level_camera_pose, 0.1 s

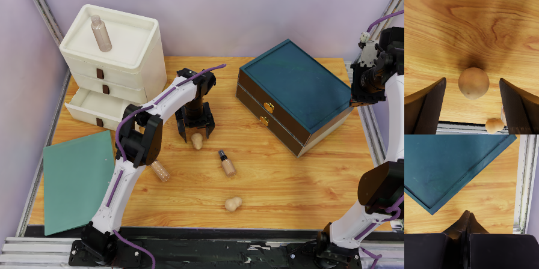R 408 693 511, 4 88 48, 100 0 -8, 0. L -23 934 543, -1 100 -1, 98 1 21, 69. Camera 960, 0 86 51, 100 0 0
R602673378504588548600500492000 L494734386499600499598501521069

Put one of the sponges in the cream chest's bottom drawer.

R602673378504588547600500492000 L494735386500600500598500519063
